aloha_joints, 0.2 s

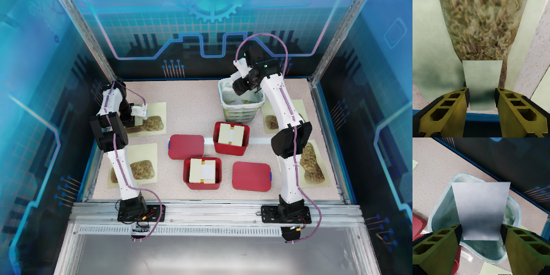R joints 18 128 141 -71 1 -15, 510 -142 236, 50 16 -85, 51 -85 14, 63. L joints 14 136 118 -71 0 97, 450 417 38, 0 0 -100, -99 -12 0, 41. Camera -155 -9 975, 48 4 -88, 1 -100 -4
[0.242, 2.382, 2.054, -1.241, 0.006, 1.688, 0.44, 0.322, 2.231, 2.454, -1.238, 0.012, -0.269, 0.67]

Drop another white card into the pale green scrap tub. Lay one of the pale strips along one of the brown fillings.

[0.242, 2.382, 2.055, -1.243, 0.006, 1.688, 0.36, 0.322, 2.230, 2.449, -1.245, 0.013, -0.272, 0.56]
